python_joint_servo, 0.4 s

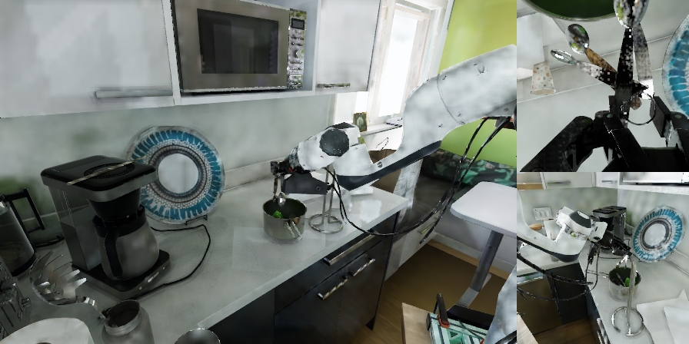R joints -31 -3 4 -124 -86 167 106, 617 -285 246, 62 -57 -53, 74 65 17, 37. Camera 320 515 574, 40 -84 -36, -90 -43 0
arm.servo_j([-0.544, -0.057, 0.071, -2.171, -1.504, 2.914, 1.849])
arm.gripper.move(0.037)

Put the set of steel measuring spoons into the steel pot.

arm.servo_j([-0.540, 0.028, 0.076, -2.159, -1.794, 2.897, 2.150])
arm.gripper.move(0.000)
